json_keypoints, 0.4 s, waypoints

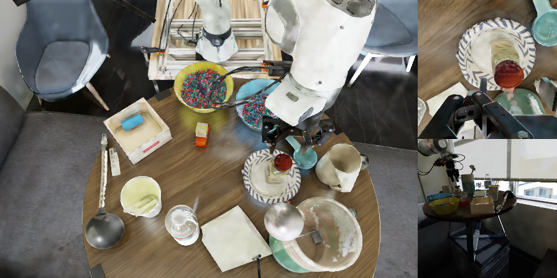R 644 144 152, 18 -1 -98, 7 100 0, 66. Camera 900 -31 719, -45 0 -89, 1 100 0
{"arm": {"points": [622.7, 145.2, 269.7, 640.9, 100.9, 151.6, 646.8, 186.6, 151.6]}}

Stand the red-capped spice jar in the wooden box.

{"arm": {"points": [635.3, 144.0, 189.7, 654.6, 100.6, 71.4, 658.3, 186.5, 71.7]}}
